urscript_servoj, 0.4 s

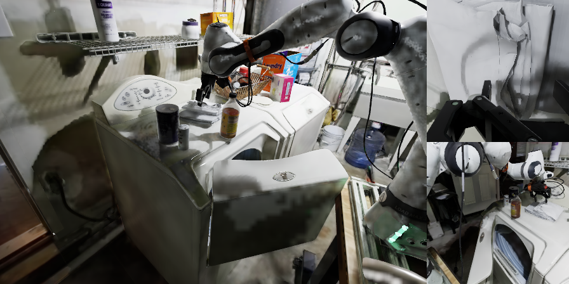R joints -15 39 4 -76 -13 132 -6, 781 -194 80, 24 -19 -95, 0 98 -20, 70. Camera 349 637 435, 34 -78 -53, -90 -43 5
servoj([-0.2681, 0.6794, 0.0751, -1.3324, -0.2301, 2.3016, -0.0971])
rq_move(40)

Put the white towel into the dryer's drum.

servoj([-0.3196, 0.8020, 0.1166, -1.2426, -0.1725, 2.3493, -0.1685])
rq_move(39)
